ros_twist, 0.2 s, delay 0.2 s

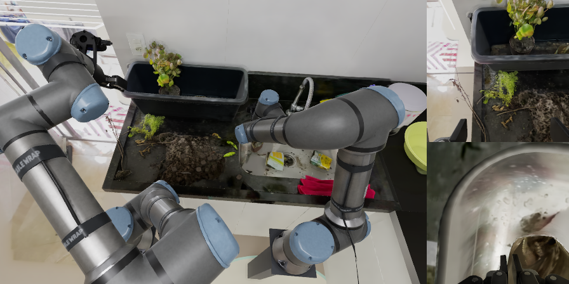R 526 -165 -25, -2 9 -100, 15 -99 -9, 10. L 372 359 443, 50 2 -86, -2 -100 -3, 88. Camera -159 -3 993, 54 3 -84, 7 -100 1

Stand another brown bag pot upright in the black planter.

right_twist: {linear: {x: 0.016, y: -0.062, z: 0.169}, angular: {x: -0.10, y: -0.05, z: -0.13}}
right_gripper: {position: 0.000}
left_twist: {linear: {x: 0.000, y: 0.000, z: 0.000}, angular: {x: 0.00, y: 0.00, z: 0.00}}
left_gripper: {position: 0.088}
